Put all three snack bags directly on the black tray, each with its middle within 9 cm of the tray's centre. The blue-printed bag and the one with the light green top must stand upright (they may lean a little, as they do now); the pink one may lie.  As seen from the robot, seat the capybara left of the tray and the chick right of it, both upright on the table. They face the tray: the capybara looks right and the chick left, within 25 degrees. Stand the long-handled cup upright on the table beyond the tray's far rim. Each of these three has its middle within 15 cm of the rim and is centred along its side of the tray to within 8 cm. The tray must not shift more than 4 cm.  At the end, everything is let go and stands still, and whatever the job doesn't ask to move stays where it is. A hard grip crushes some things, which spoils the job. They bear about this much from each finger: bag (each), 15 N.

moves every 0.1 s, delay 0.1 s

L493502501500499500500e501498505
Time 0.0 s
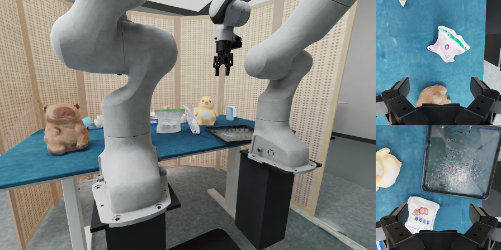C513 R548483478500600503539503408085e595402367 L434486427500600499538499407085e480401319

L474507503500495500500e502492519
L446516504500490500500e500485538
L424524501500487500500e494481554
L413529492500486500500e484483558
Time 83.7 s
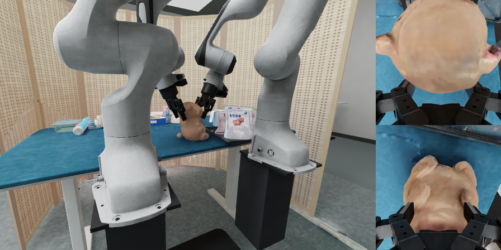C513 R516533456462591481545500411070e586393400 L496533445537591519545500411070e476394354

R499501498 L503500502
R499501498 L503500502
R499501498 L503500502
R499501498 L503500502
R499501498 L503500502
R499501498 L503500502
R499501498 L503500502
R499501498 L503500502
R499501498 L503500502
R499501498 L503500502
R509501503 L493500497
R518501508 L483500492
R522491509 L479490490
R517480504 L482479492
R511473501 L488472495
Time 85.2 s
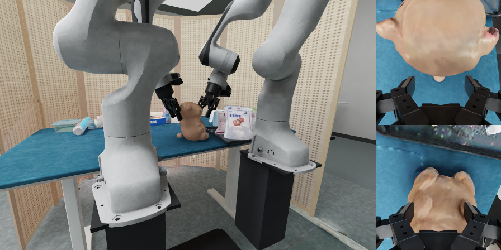C513 R522529459462590481545501411070e590394397 L491529442538590519545500411070e477394348

R513477502 L487475493
R515468503 L485466493
R514455503 L486454494
R513446502 L486446494
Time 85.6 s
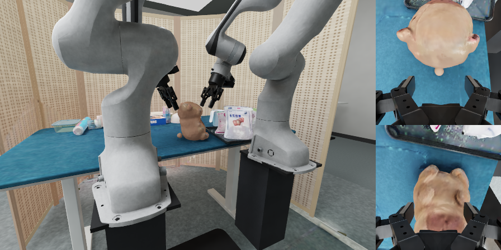C513 R527514462461590481545501411070e598397384 L487514440538590519545500411070e482398330

R514450502 L486448493
R509475501 L490472496
R504494499 L494492498
R501508497 L498506500
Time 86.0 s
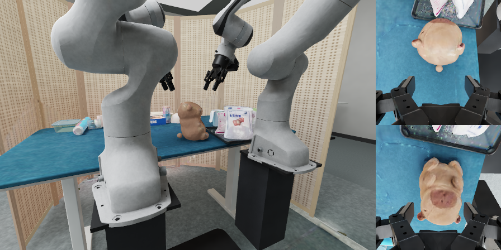C513 R530500462462590481545500411070e603401373 L484501438538591518545499411070e487404317

R501504499 L498502502
L498500502
R501502499 L497501501
R501502499 L498501500
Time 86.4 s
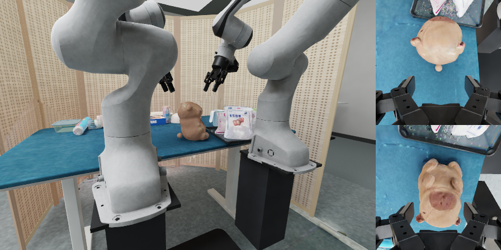C513 R530501462462591481545500411070e602401373 L483501438538591519545500411070e487404317

L499500500
hold
hold
hold
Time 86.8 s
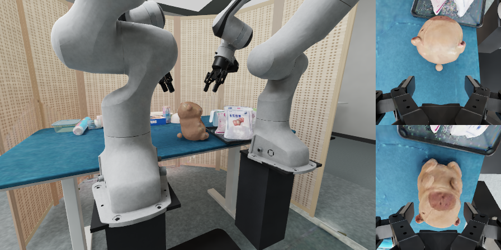C513 R530501462462591481545500411070e602401373 L483501438538591519545500411070e487404318

hold
hold
hold
hold
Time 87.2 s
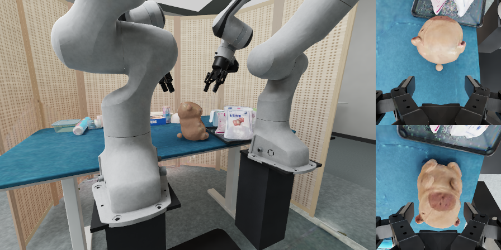C513 R530501462462591481545500411070e602401373 L483501438538591519545500411070e487404318

hold
hold
hold
hold
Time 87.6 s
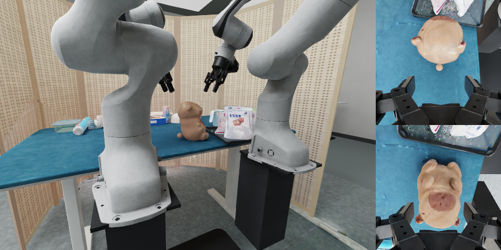C513 R530501462462591481545500411070e602401373 L483501438537591519545500411070e487404318

done
